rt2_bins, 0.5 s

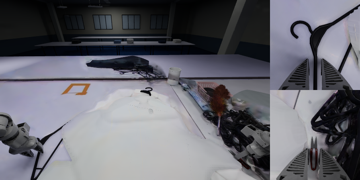R 249 -585 22, 21 5 -98, 26 -97 0, 36. L 266 626 23, 21 12 -97, 47 -89 -1, 41. Base. Head 0 30. Camera -109 26 687, 86 1 -51, 1 -100 0

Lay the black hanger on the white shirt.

0 131 130 126 130 126 126 188 127 129 124 128 128 128 255 128 128 128 128 128
